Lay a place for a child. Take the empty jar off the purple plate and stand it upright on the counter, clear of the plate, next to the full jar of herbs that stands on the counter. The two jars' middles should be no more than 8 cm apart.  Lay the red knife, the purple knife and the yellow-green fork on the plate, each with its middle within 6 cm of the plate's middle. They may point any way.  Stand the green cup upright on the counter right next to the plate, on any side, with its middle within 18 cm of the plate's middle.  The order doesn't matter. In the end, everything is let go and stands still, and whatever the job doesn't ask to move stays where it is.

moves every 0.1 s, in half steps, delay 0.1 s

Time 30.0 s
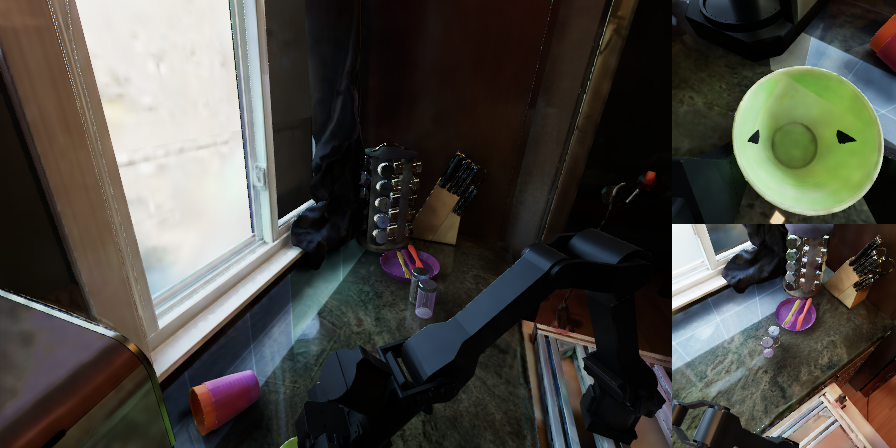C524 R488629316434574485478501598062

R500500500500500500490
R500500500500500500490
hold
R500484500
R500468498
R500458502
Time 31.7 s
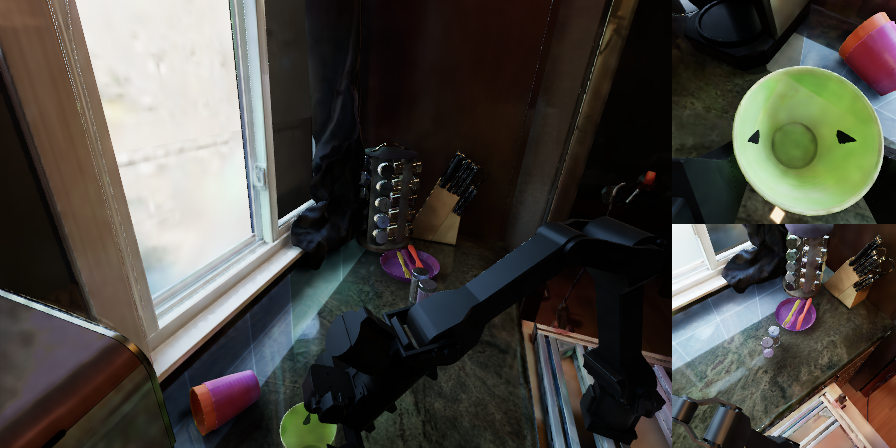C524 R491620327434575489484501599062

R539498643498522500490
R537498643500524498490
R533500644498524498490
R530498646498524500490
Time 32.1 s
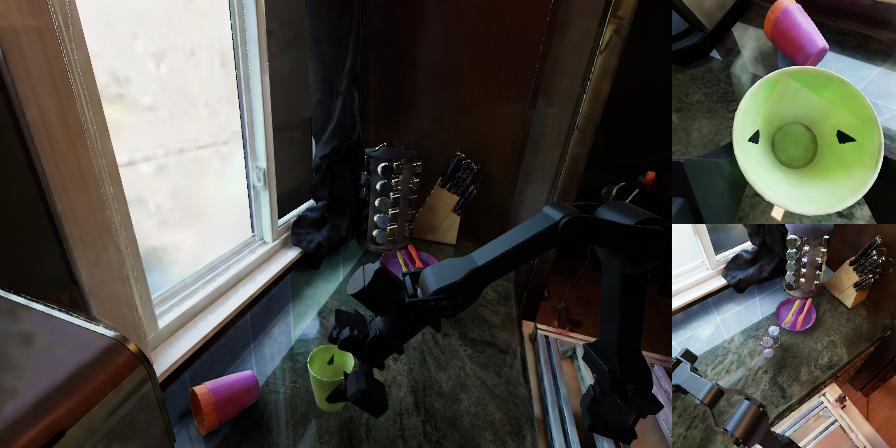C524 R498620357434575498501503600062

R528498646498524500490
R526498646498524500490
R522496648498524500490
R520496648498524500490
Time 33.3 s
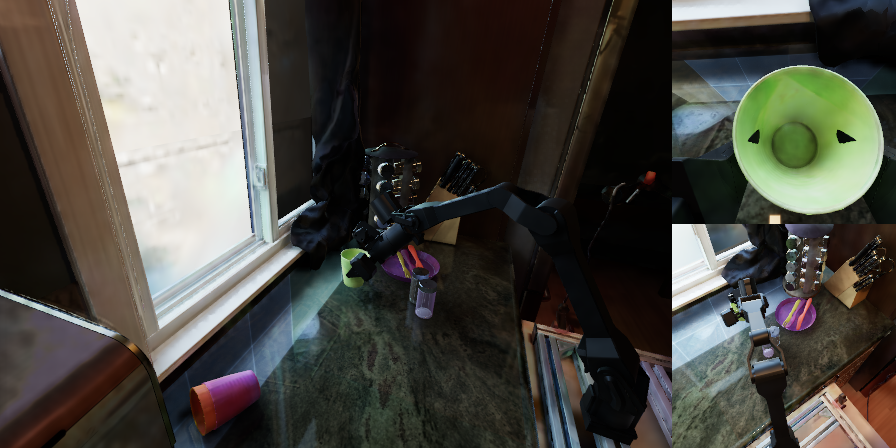C524 R513620446439574527545505589062

R530522620504512498490
R525528600504510498490
R518530563502506498490
R513530541
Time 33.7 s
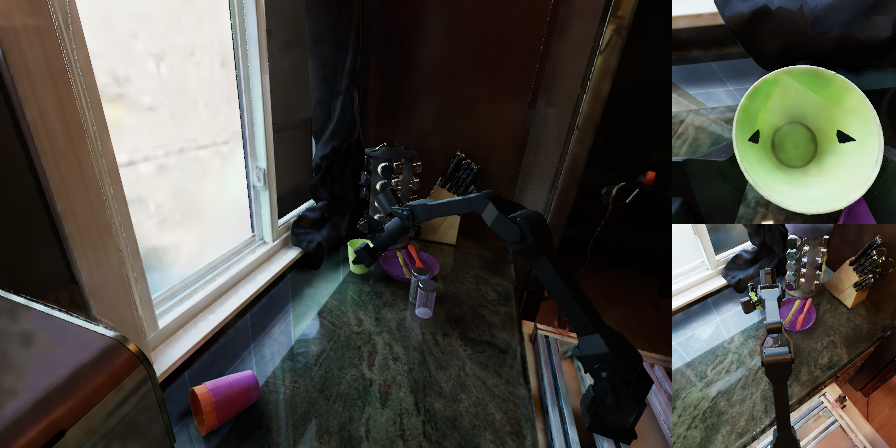C524 R518626467442574533552503585062

R509526519
R505518508
R506510504500502500524
R502500502502502502524
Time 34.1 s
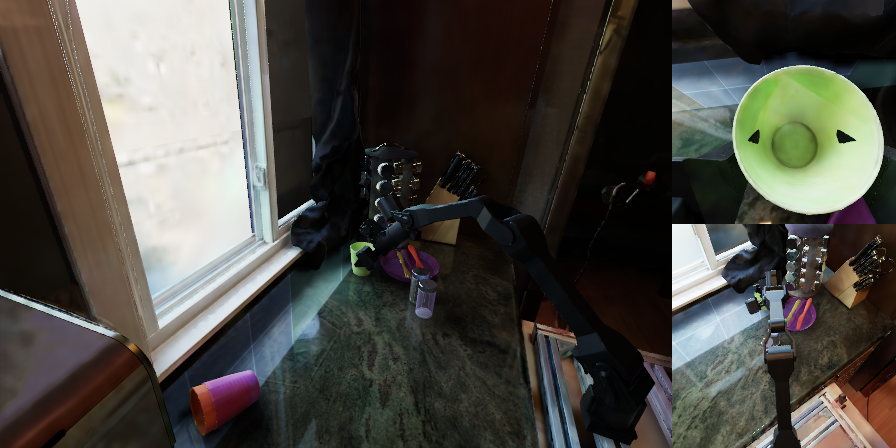C524 R519630469442574533552503585069

R500500500500500500517
hold
hold
hold
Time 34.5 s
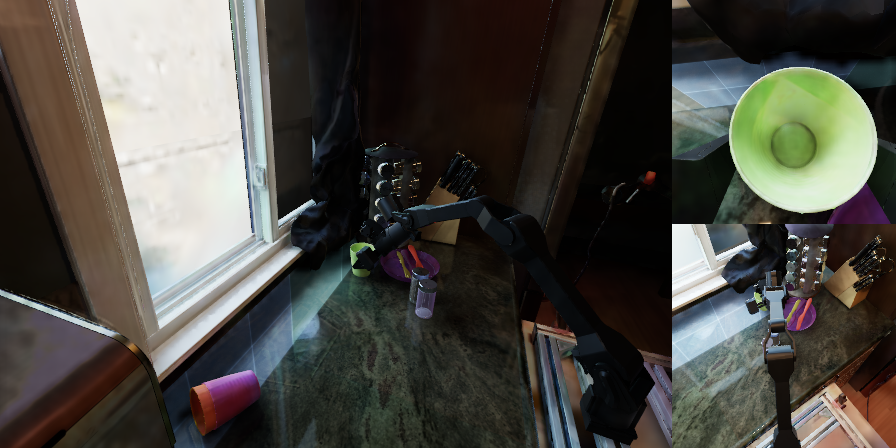C524 R519629469442574533552502585086

hold
R513476493
R525452488
R537414480
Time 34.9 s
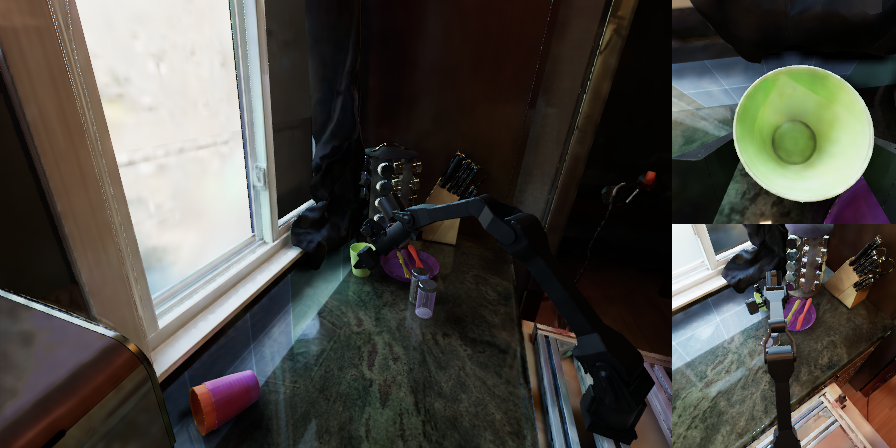C524 R522626468442575533552503585086

R542394477
R540388477
R534388478
R523412481
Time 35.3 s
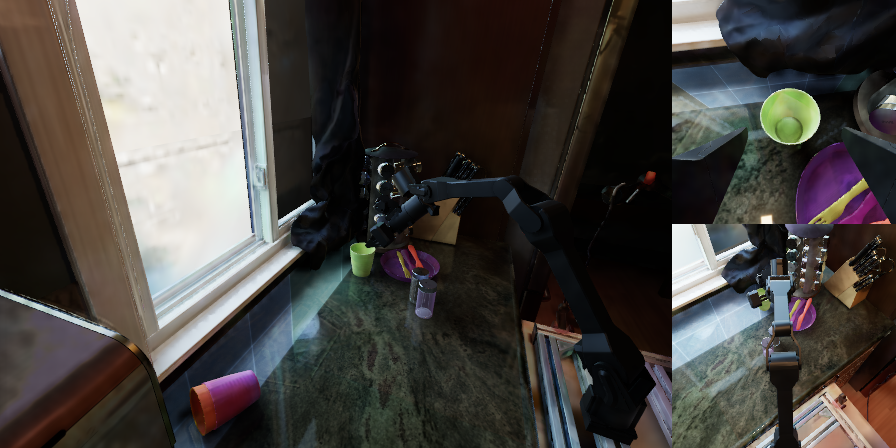C524 R529604464442574533552503585086

R517428485
R509464491
R504486496
hold
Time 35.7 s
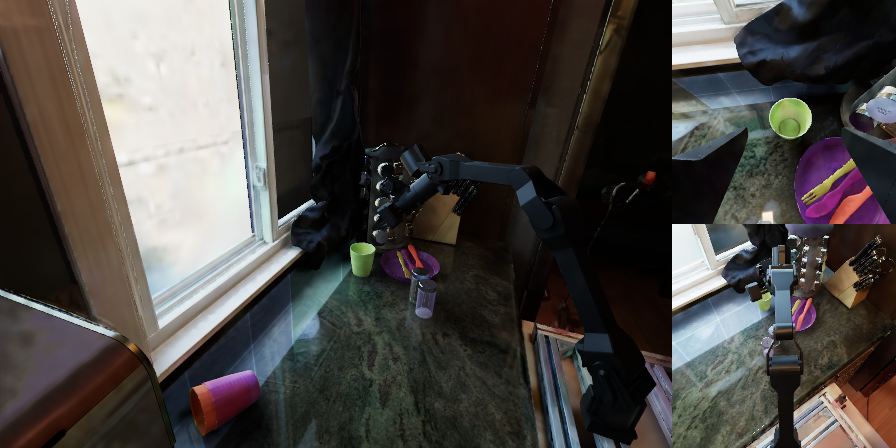C524 R531595462442574533552503585086

hold
hold
hold
hold
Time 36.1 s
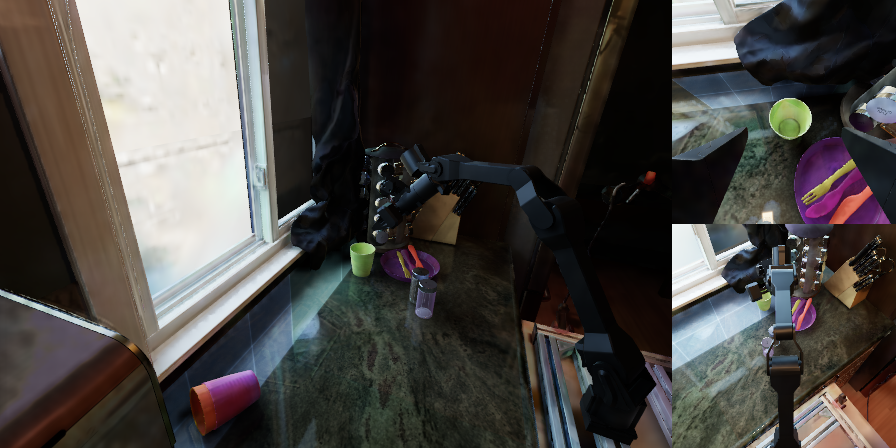C524 R531595463442574533552503585086

hold
hold
hold
hold
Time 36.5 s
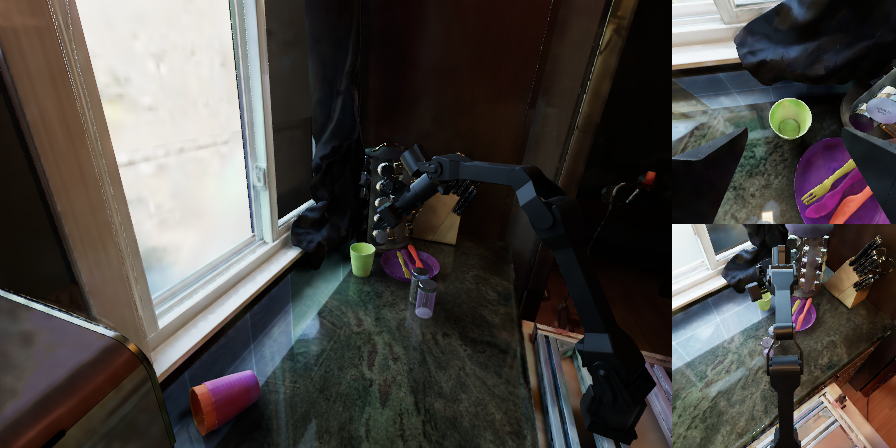C524 R531595462442574533552503585086

hold
hold
hold
hold
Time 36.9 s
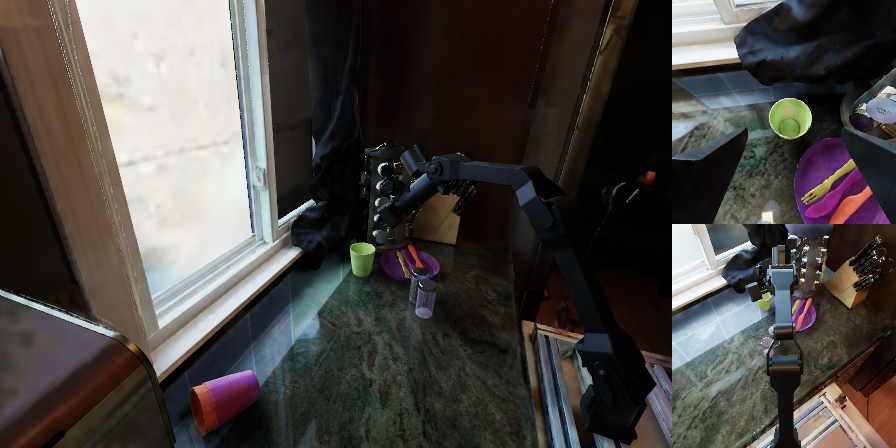C524 R531595462442574533552503585086

done
